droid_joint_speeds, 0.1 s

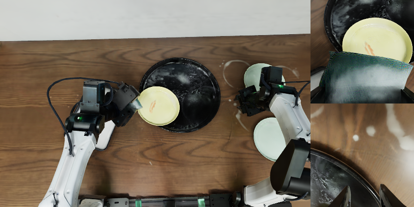R joints -13 101 71 -47 -14 60, 369 -292 92, 26 18 -95, -90 -32 -31, 29. L joints -7 79 60 -36 27 36, 341 132 192, 46 -50 -73, -77 -64 -4, 58. Camera 70 56 909, 35 -2 -94, -4 -100 1

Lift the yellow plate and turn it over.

[0.64, -0.18, -0.21, 0.07, -0.03, 0.21, 0.70, 0.00, 0.00, 0.00, 0.00, 0.00, 0.00, 0.81]
